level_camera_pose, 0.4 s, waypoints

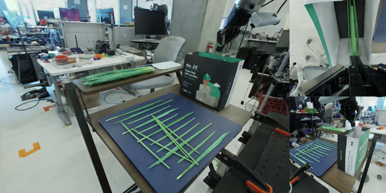R 335 92 662, -11 92 38, -85 12 -52, 5. Camera 361, 2 46 89, 100 -4 0
R584523415489592538415512448005

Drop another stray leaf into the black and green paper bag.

R584527418488591540416512447000
